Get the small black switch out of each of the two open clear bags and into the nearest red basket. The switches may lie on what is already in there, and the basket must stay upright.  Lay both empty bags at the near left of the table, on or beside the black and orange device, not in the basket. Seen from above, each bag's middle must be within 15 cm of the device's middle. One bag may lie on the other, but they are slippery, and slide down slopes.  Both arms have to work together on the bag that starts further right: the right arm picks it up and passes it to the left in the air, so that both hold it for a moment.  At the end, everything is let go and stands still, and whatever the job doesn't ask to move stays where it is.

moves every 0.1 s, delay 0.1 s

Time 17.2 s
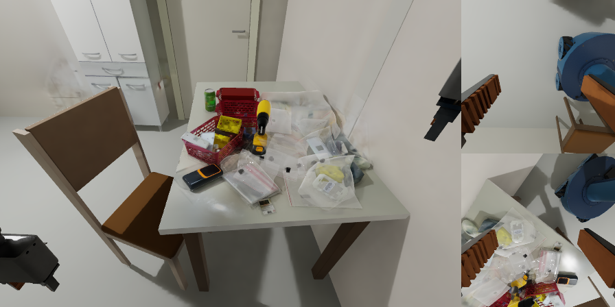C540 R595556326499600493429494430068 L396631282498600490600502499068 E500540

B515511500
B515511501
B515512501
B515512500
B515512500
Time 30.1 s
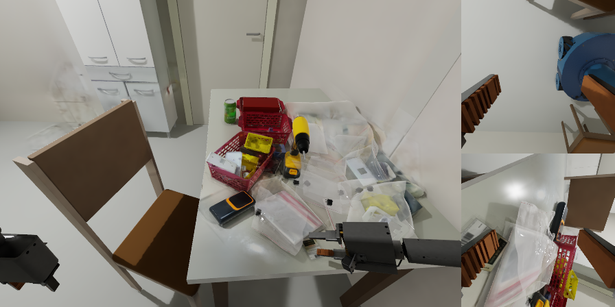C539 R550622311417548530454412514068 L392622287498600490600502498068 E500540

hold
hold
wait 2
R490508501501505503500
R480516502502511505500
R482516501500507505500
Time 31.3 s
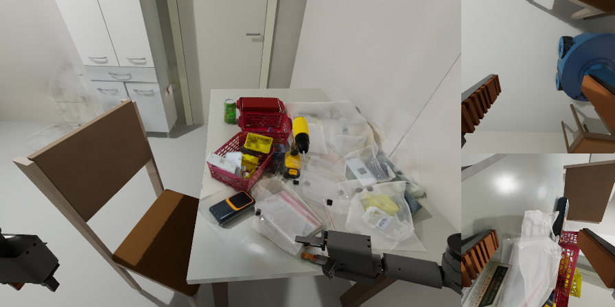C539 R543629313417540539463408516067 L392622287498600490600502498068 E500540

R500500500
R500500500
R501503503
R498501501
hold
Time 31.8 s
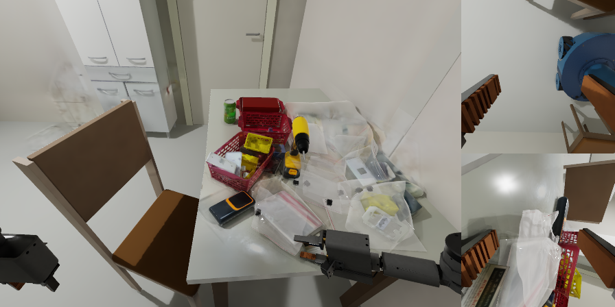C539 R542629314417540539463409516067 L392622287498600490600502498068 E500540

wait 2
R497500501
R494500502
R493500503
R493500504
R493500503
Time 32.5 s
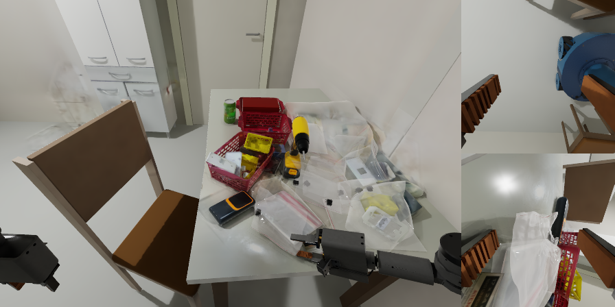C539 R540629315417540539463409516067 L392622287498600490600502498068 E500540

R493500503
R495499502500500501500
R497498501
R499496500501500503500
R500493500502500505500
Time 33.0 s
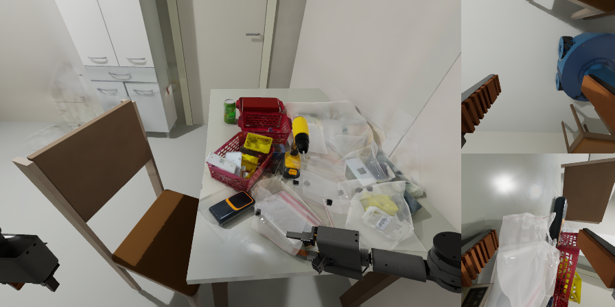C539 R537629316417539539464408515067 L392622287498600490600502498068 E500540

R501490500501501507500
R501489500502501508500
R501494500501501505460
R500498500499501501460
R500499500500500501469
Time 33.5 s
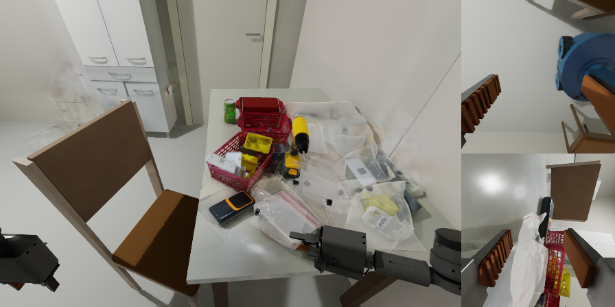C539 R538625316414530541473405513031 L392622287498600490600502498068 E500540

R500499500501500502481
R500498500500500502485
R500497500500500502485
R500497500501500502485
R500497500
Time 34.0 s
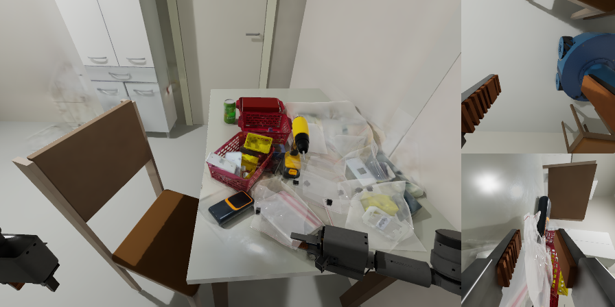C539 R538623316413527542476404511028 L392622287498600490600502498068 E500540

R500493500500499500490
R500489500
R501483501500497499490
R502479502499495498490
R502475502500495497490
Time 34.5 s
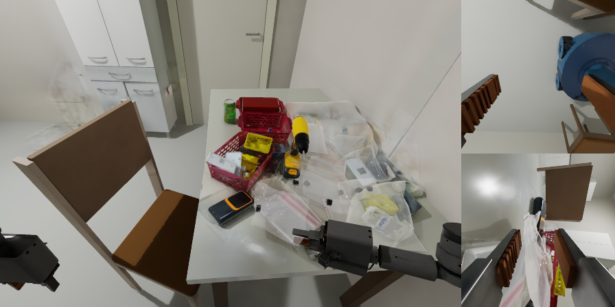C539 R538618316412527539475404512028 L392622287498600490600502498068 E500540

R502471501501495496490
R502482501501497497490
R501495501
hold
hold
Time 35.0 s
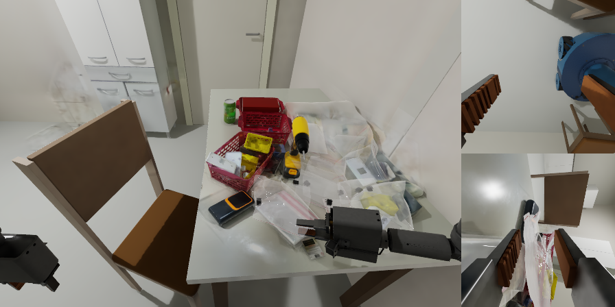C539 R539610317411531534471405510028 L392622287498600490600502498068 E500540

hold
R499491500500499501490
R499482501500498502490
R491474507500496502490
R484470513500496502490
R476471523500499500490
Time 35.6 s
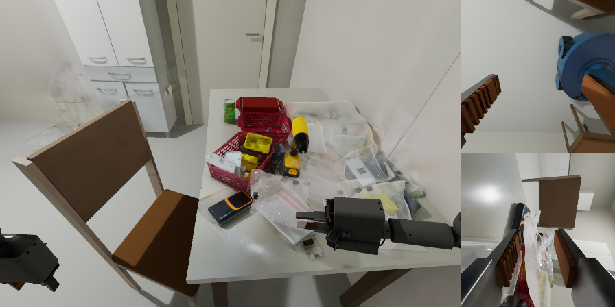C539 R535599319409528530474404510027 L392622287498600490600502498068 E500540

R471474531498502499490
R470478538497507497490
R475484538495511496490
R483488524499507497490
R485491522500506496490
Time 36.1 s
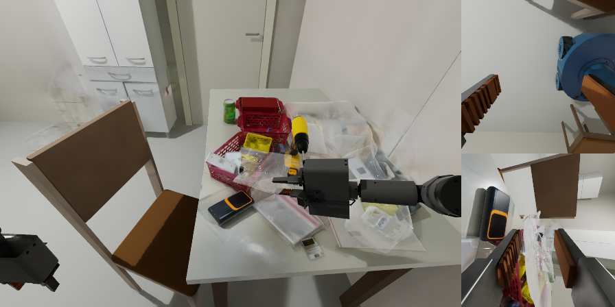C539 R524590335414534537472406521027 L392622286498600490600502498068 E500540

R489494518499506497490
R485491524500508495490
R488496527501510492490
R489500524506508488490
R495506516509506487490
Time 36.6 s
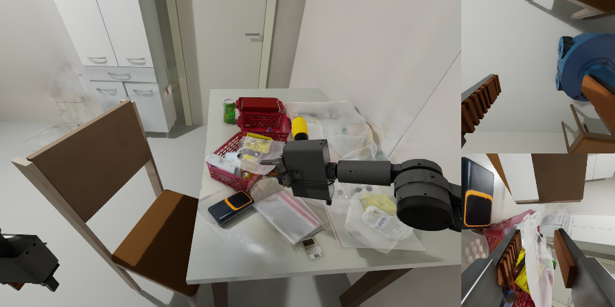C539 R518588348424542550467410527027 L392622286498600490600502498068 E500540

R499510510512505486490
R501513509512505485490
R501513509511505486490
R501513508511504486490
R501512508511504486490
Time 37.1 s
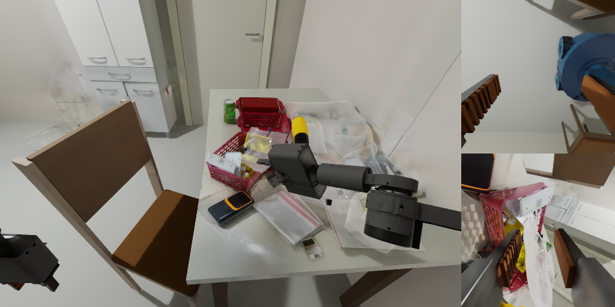C539 R518594354444548568444418513027 L392622286498600490600502498068 E500540

R500511506510502486490
R500510505509500486490
R499508504507498487490
R498506502505496487490
R498506502505495486490
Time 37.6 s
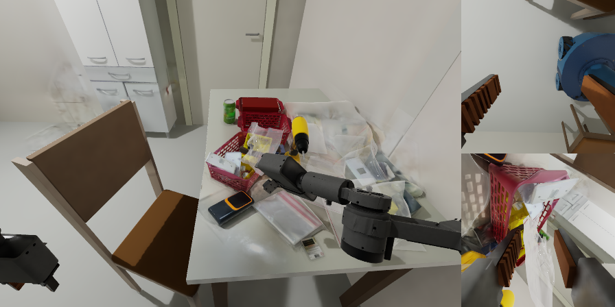C539 R518598357456549575427432501027 L392622286498600490600502498068 E500540

R499505502505495486490
R499505502505494487490
R499506502505494487490
R499506502504495487490
R498505502504495487490
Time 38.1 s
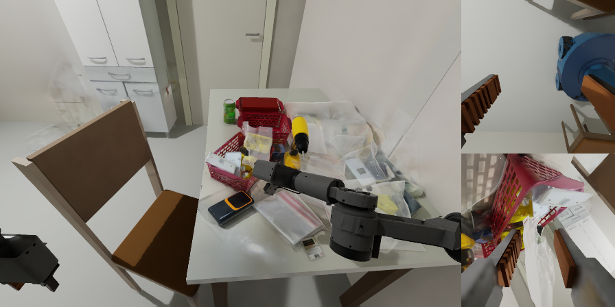C539 R518602358462553575411456486027 L392622286498600490600502498068 E500540

R498504502504496489490
R499504501503496491490
R499502500502498495490
hold
hold
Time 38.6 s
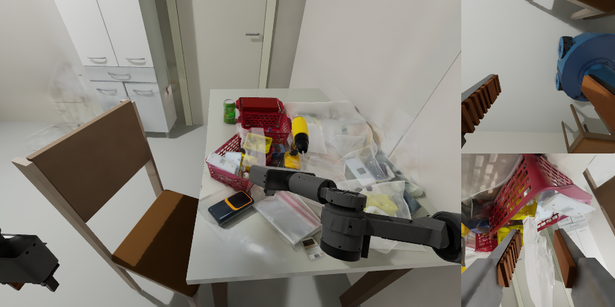C539 R518603359465555576407469480027 L392622286498600490600502498068 E500540

hold
hold
hold
hold
hold
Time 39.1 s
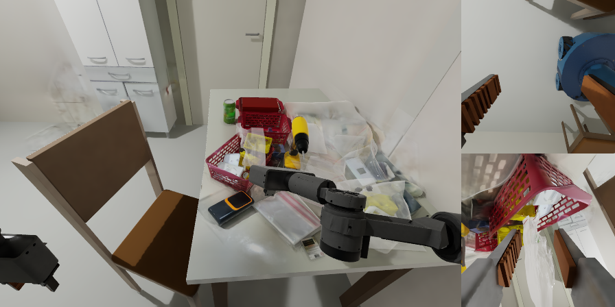C539 R517603359465555576407469480027 L392622286498600490600502498068 E500540

hold
R502492500497500505490
R504485499495500509490
R506479499494500512490
R505476498493500514490
R504480496491498514490
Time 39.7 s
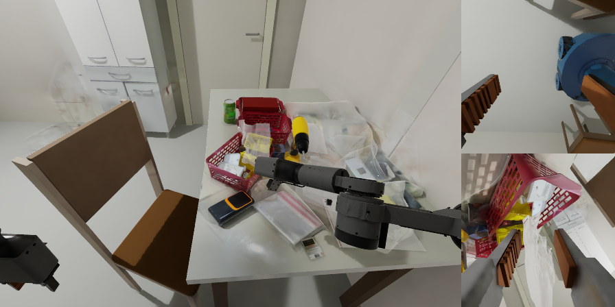C539 R519597358457555572412455483027 L392622286498600490600502498068 E500540

R501484492490496514490
R498489489490496514490
R496492487490495514490
R496492487490494514490
R496492487489494514490
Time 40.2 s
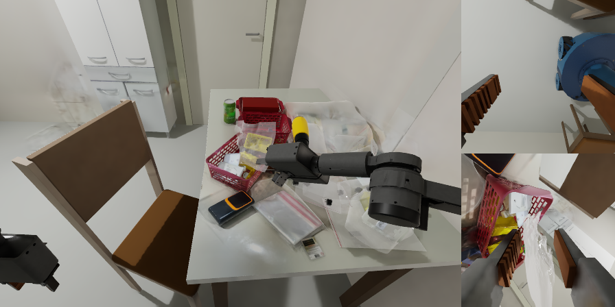C539 R518591353438553557429431487027 L392622286498600490600502498068 E500540

R496493487489494513490
R497493486489494513490
R500498482490492511490
R502504479491490510490
R507512474492487507490
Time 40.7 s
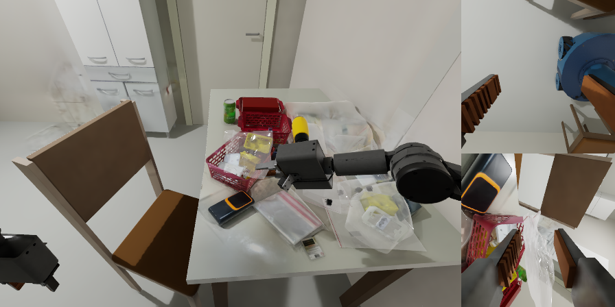C539 R516588343419546536447415491027 L392622286498600490600502498068 E500540

R510518469493485504490
R512521467494484504490
R513523467494483503490
R512523467494483503490
R512523466495483503490
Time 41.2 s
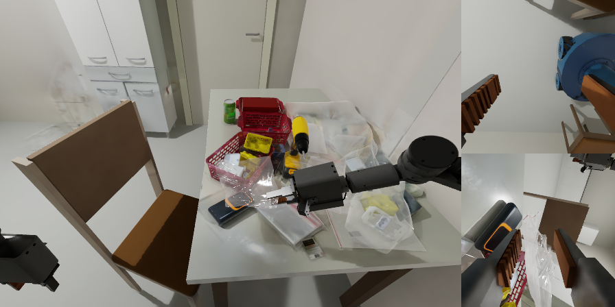C539 R522599326410543505457411485027 L392622286498600490600502498068 E500540

R511524467495483502490
R512525470495483502490
R511528479494484502490
R509531488493484502490
R506529495493487502490
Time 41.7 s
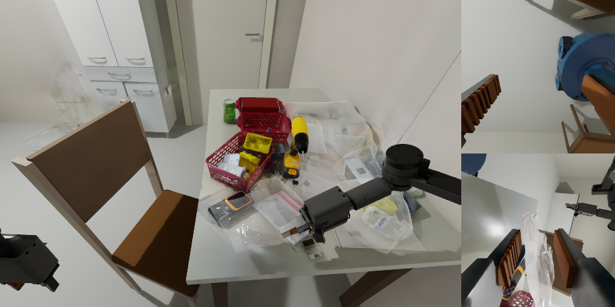C539 R529613313412539473465408481027 L392622286498600490600502498068 E500540

R503526500494491501490
R501519501496495501490
R500513501
R497510498499501494529
R496508498500502487529
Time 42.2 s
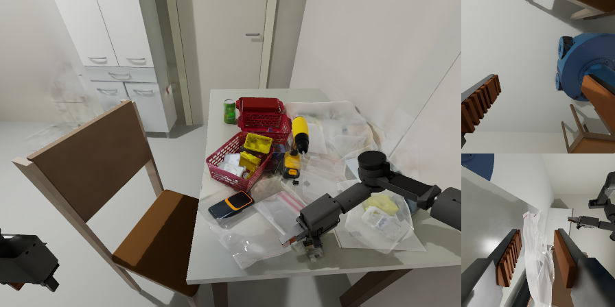C539 R530624312415536461467407485036 L392622286498600490600502498068 E500540

R496507499501502487511
R497507499500503489500
R498503499500502495500
hold
hold
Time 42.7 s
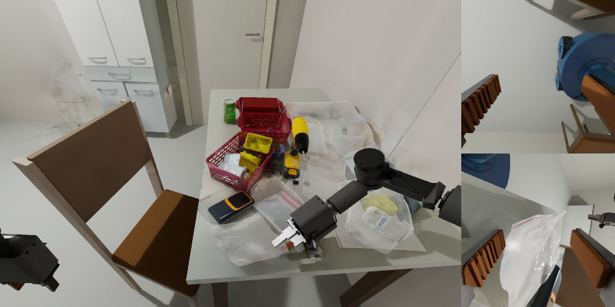C539 R528627311421549464451413488055 L392622286498600490600502498068 E500540

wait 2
R506499503
R511497505
R517492509
R521489511
R521479510
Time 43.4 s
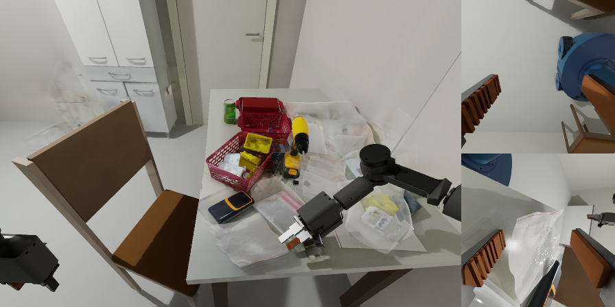C539 R533625314421550463452413487055 L392622286498600490600502498068 E500540

R518470508
R516477515502507502512
R514489522505514504512
R515493523505517504500
R515494522504518504500
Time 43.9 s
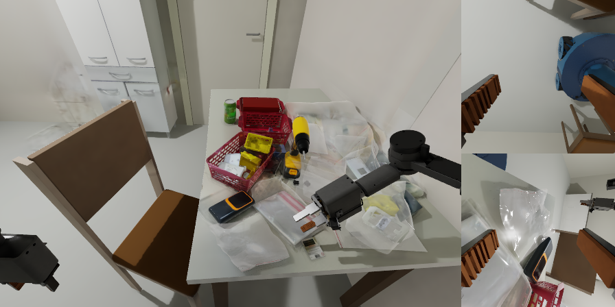C539 R542615322415548477453412489067 L392622286498600490600502498068 E500540

R515495522503518504500
R515495521502518504500
R514495520502518505500
R515496521502518505500
R515497520501518504500
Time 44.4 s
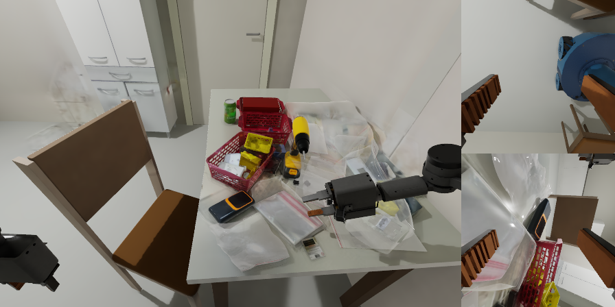C539 R550612334409541509459409499067 L392622287498600490600502498068 E500540

R514497519501518504500
R514497519500518504500
R514498518500517503500
R513499517500517503500
R513499517499517504500
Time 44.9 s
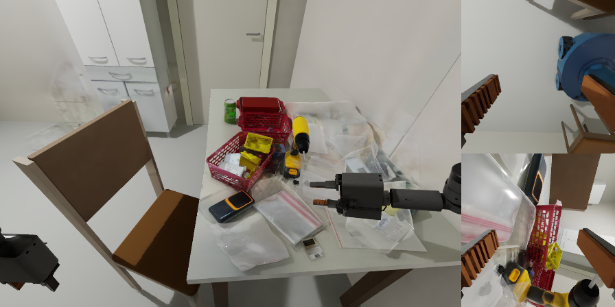C539 R557610345416534542468406511067 L392622287498600490600502498068 E500540

R513500516499518504500
R512500515498518504500
R511501515498518504500
R511501514498517504500
R510502512497517504500
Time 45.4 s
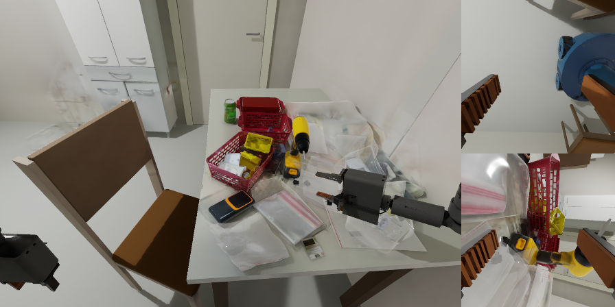C539 R563610353430530565480404522067 L392622287498600490600502498068 E500540

R509502511497518503500
R507502509496517503500
R506503508496517504500
R505504507496517503500
R503504506496517502500
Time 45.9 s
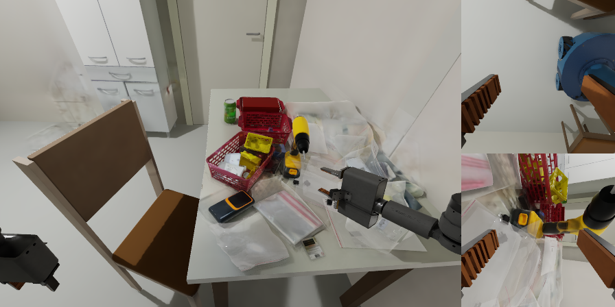C539 R569611359455530584496405532067 L392622287498600490600502498068 E500540

R501505504495517502500
R500506502494517502500
R498506501494517502500
R496506500494516501500
R494506498494515499500
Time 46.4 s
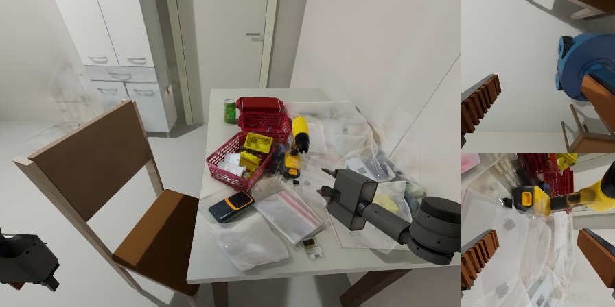C539 R569615360483539590511409541067 L392622287498600490600502498068 E500540

R493507497493516498500
R492508496493516496500
R491507496493515495500
R490507496494515495500
R490507496494515494500
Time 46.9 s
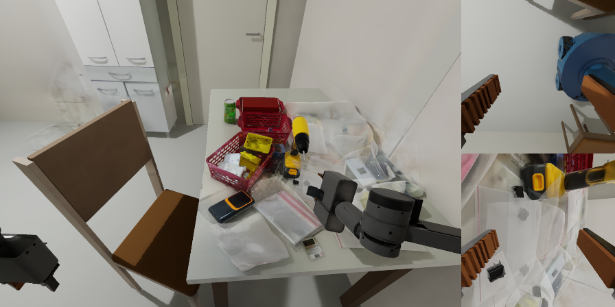C539 R567618359510549586517414547067 L392622286498600490600502498068 E500540

R490507496494515493500
R491506496495515493500
R493503497497507497500
R495500499
hold
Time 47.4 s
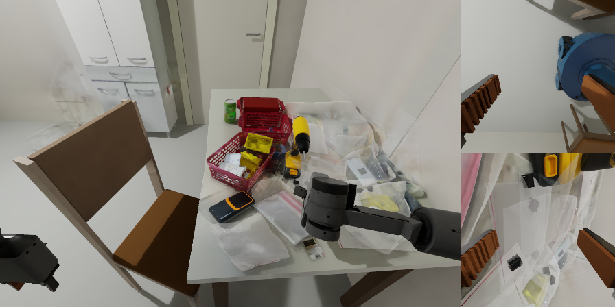C539 R564621358533554577520416550067 L392622286498600490600502498068 E500540

hold
hold
R500506502500503500500
R500512504500505500500
R499515504
R499515504
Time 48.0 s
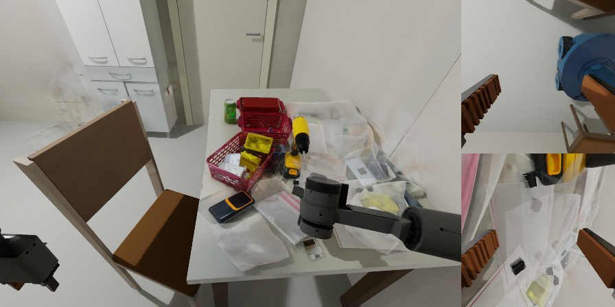C539 R564624359536554576522416549067 L392622286498600490600502498068 E500540

R501513505
R502511505
R502508504
R501505503
R502502504
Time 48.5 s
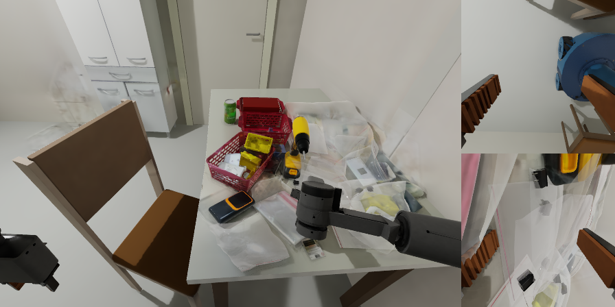C539 R565630361536554576522416549067 L392622286498600490600502498068 E500540

R502501505
R503501506
R503500507
R503499506
R503499505
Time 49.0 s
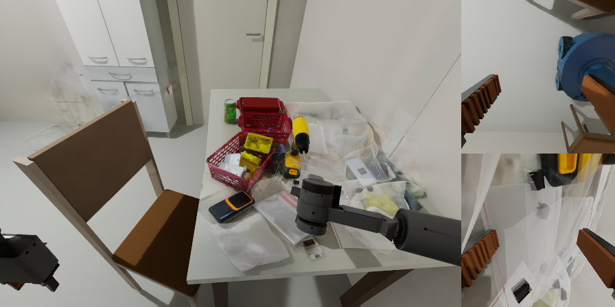C539 R566630364536554576522416549067 L392622286498600490600502498068 E500540

R502499504501500499500
R502498503502500499500
R500494501505500498500
R500493499508500497500
R499492498509499496500
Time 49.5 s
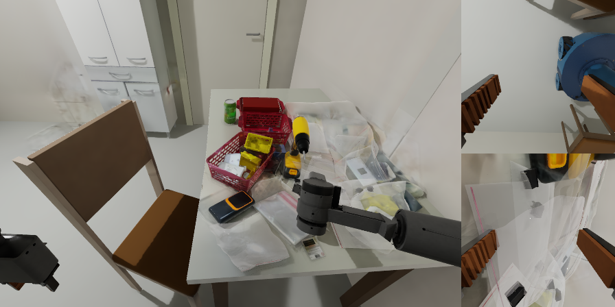C539 R567628366538547580520412543067 L392622286498600490600502498068 E500540

R499491497510500495500
R499491497510500495500
R498492498508500496500
R499496499505500498460
R499499499502500499460
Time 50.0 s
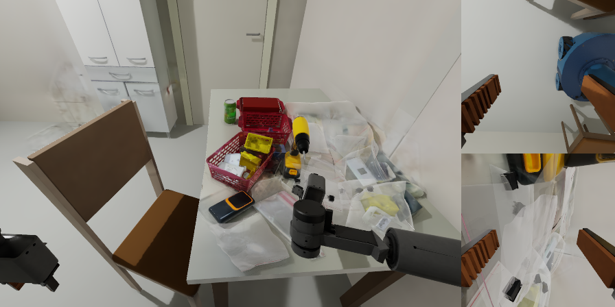C539 R567623365540532586513405529055 L392622286498600490600502498068 E500540

R500499500502500499469
R500497500503500499480
R500498500503500499485
R500498500503500499486
R500497500503500498486
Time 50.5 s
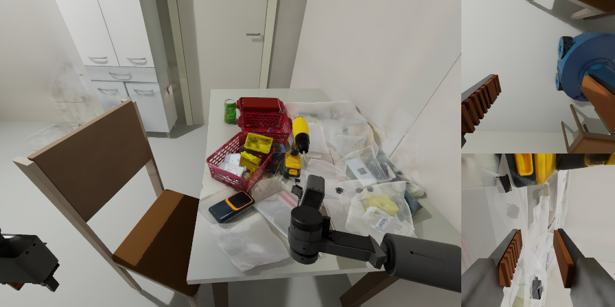C539 R566622365541527587511404524026 L392622286498600490600502498068 E500540

R500497499503500498490
R501494499504500498490
R502491499506500498490
R505488498506500497490
R508485496506500497490
